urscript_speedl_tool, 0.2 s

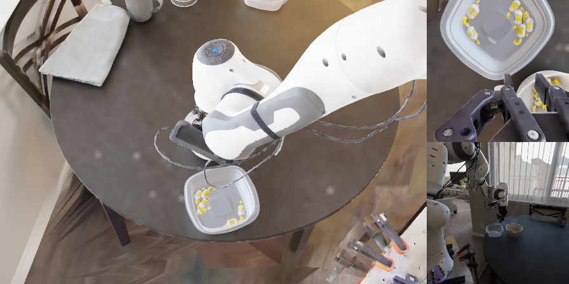R 14 930 551, 3 100 -2, -87 3 48, 33. Camera 1082, 0 85 53, 100 0 0

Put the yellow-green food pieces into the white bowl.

speedl(in_tool([0.051, -0.042, -0.018, 0.00, 0.00, 0.16]), a=5)
rq_move(158)
